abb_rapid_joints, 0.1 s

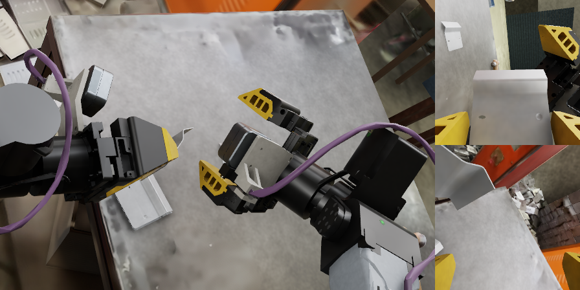R joints -33 48 27 -27 -54 -91, 247 -312 169, 77 47 -44, 62 -40 67, 81. L joints -61 120 66 44 23 -80, 220 -217 162, 10 -98 -16, -8 -16 98, 59. Camera -5 1 714, 36 -45 -82, -18 -89 41
T_ROB_R: MoveAbsJ [-33.5,48.3,27.0,-27.3,-54.4,-91.1], vmax, fine, tool0;
T_ROB_R: g_MoveTo 80.7;
T_ROB_L: MoveAbsJ [-60.8,119.7,66.1,43.8,23.1,-80.4], vmax, fine, tool0;
T_ROB_L: g_MoveTo 59.4;

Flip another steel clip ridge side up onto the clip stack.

T_ROB_R: MoveAbsJ [-30.6,60.9,34.8,-33.6,-38.0,-68.6], vmax, fine, tool0;
T_ROB_R: g_MoveTo 82.1;
T_ROB_L: MoveAbsJ [-63.6,117.5,70.5,23.2,13.4,-48.7], vmax, fine, tool0;
T_ROB_L: g_MoveTo 53.0;
